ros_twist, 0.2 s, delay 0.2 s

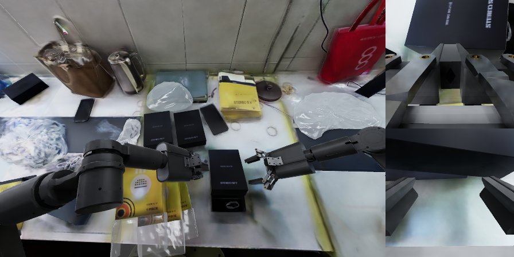R 430 -296 46, -7 64 -77, 100 2 -7, 69. L 421 -119 113, 14 -55 -83, -98 -19 -4, 0. Camera 288 -99 635, 49 4 -87, 4 -100 -3

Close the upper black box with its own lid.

right_twist: {linear: {x: 0.000, y: 0.000, z: 0.000}, angular: {x: 0.00, y: 0.00, z: 0.00}}
right_gripper: {position: 0.070}
left_twist: {linear: {x: 0.009, y: 0.002, z: -0.004}, angular: {x: 0.00, y: 0.01, z: 0.02}}
left_gripper: {position: 0.000}
